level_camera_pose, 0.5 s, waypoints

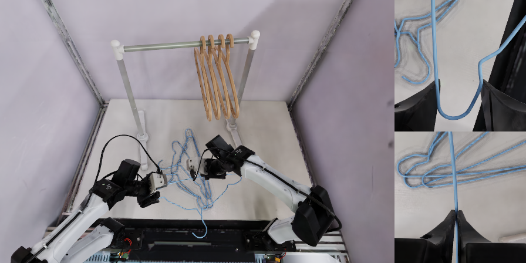R 68 810 343, -47 88 9, -9 -15 98, 3. L -154 840 271, 68 71 18, 27 -1 -96, 49. Camera 958, 1 82 57, 100 -1 0
R517702336453588509491485598003 L461710318568571518527499404049

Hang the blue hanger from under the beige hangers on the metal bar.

R516700335451586510491484598028 L462709319569569522529501404008
